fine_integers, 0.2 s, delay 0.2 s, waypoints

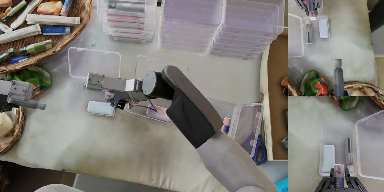R 349 119 85, -7 53 -85, 99 13 0, 22. L 249 363 166, 2 -26 -97, -100 -9 0, 22. Camera 166 -34 1118, 20 6 -98, 27 -96 0
34920,11922,8512,-17610,-20164,-5117,2206,24862,36277,16550,21732,-19907,2873,2241

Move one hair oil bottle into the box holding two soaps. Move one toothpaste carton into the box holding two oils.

34251,17968,7512,-17678,-20115,-5155,1004,24872,36256,16522,21750,-19930,2820,1222
